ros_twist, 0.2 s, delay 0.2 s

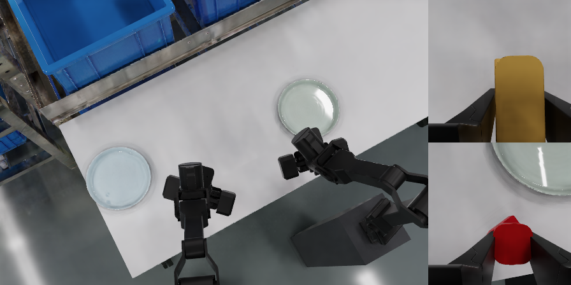R 258 -203 82, 37 -7 -93, -18 -98 0, 21. L 310 98 73, 28 -26 -93, -69 -72 -1, 26. Camera 105 174 1475, 21 -12 -97, -47 -88 0

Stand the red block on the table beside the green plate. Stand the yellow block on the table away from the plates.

right_twist: {linear: {x: -0.006, y: 0.006, z: -0.045}, angular: {x: 0.01, y: 0.00, z: 0.03}}
right_gripper: {position: 0.000}
left_twist: {linear: {x: -0.011, y: -0.010, z: -0.095}, angular: {x: 0.02, y: -0.02, z: -0.02}}
left_gripper: {position: 0.000}
